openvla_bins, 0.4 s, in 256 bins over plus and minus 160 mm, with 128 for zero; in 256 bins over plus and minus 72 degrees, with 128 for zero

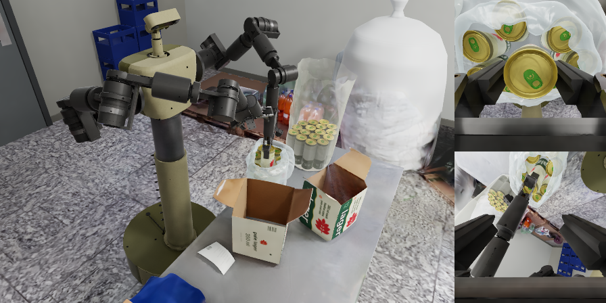R 102 -103 1160, 29 21 93, -93 29 23, 76. L 175 2 1365, 1 82 57, -29 55 -78, 54. Camera 982, 0 -83 -56

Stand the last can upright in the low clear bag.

128 128 128 128 128 128 255 128 143 139 128 128 128 134
